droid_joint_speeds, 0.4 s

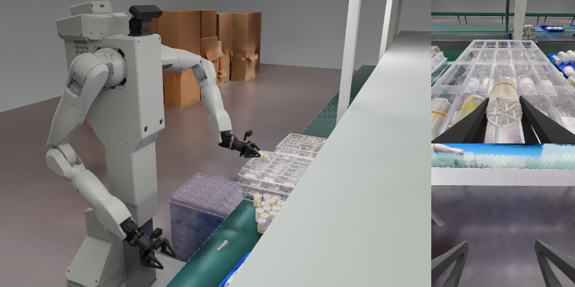R joints 31 -5 0 82 -5 16 -2, 347 -262 -53, 92 -3 -39, -3 -100 1, 89. L joints 30 78 -88 -99 69 -41 -27, 483 452 183, 98 -4 -21, -4 -100 1, 39. Torso joints -182. Base. Camera 1112 -1405 955, -40 85 -34, 90 43 0

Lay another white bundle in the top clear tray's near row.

[0.00, 0.00, 0.00, 0.00, 0.00, 0.00, 0.00, 0.01, -0.01, -0.04, -0.01, 0.05, 0.00, -0.02, 0.00, 0.67, 0.000, 0.000, 0.000, 0.000]
